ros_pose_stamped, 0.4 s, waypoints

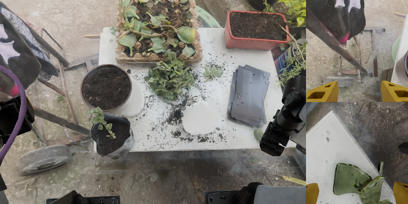R 191 -367 26, -14 -24 -96, -81 59 -3, 79. L 230 334 261, 66 24 -72, 34 -94 0, 43. Camera 62 43 719, 35 -4 -94, -4 -100 2
right_pose: {position: {x: 0.1912, y: -0.3671, z: 0.0257}, orientation: {x: 0.447, y: -0.883, z: 0.077, w: 0.117}}
right_gripper: {position: 0.0792}
left_pose: {position: {x: 0.2304, y: 0.3340, z: 0.2614}, orientation: {x: -0.912, y: -0.161, z: -0.371, w: 0.065}}
left_gripper: {position: 0.0431}

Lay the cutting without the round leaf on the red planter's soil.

right_pose: {position: {x: 0.1859, y: -0.3655, z: 0.0194}, orientation: {x: 0.446, y: -0.884, z: 0.075, w: 0.118}}
right_gripper: {position: 0.0801}
left_pose: {position: {x: 0.2305, y: 0.3340, z: 0.2614}, orientation: {x: -0.912, y: -0.161, z: -0.371, w: 0.064}}
left_gripper: {position: 0.0444}
